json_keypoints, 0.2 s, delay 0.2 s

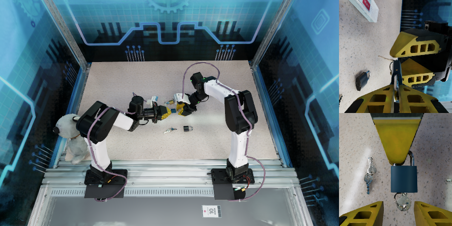R 323 -57 91, -19 68 -71, 97 23 -4, 28. L 307 -2 102, 20 -95 -22, 7 -21 97, 4. Camera -190 -7 946, 51 0 -86, -1 -100 -1
{"right": {"points": [345.7, -137.9, 176.6, 300.1, -62.4, 91.9, 346.6, -51.4, 90.1]}, "left": {"points": [283.5, 112.9, 129.1, 308.2, -4.1, 113.8, 306.5, 0.9, 90.8]}}

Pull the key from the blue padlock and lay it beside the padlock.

{"right": {"points": [346.5, -135.0, 179.3, 302.3, -58.7, 94.3, 349.9, -47.7, 93.5]}, "left": {"points": [283.5, 112.9, 129.1, 308.1, -3.7, 112.0, 306.7, 0.6, 92.5]}}
